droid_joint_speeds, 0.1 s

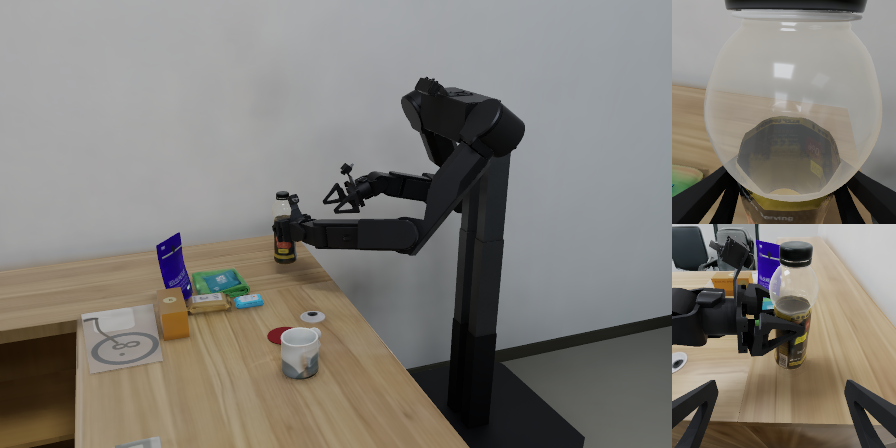R joints 26 6 -3 -130 -7 -1 36, 309 -221 216, 93 3 -36, 2 -100 -1, 99. L joints 37 8 -46 51 17 -36 -4, 466 -232 162, 23 -95 -21, -97 -24 3, 66. Camera 970 1697 895, -31 -89 -34, -94 33 0

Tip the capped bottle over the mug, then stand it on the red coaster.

[0.00, 0.00, 0.00, 0.00, 0.00, 0.00, 0.00, 0.01, -0.02, -0.07, 0.00, 0.03, 0.01, -0.03, 0.00, 0.75]
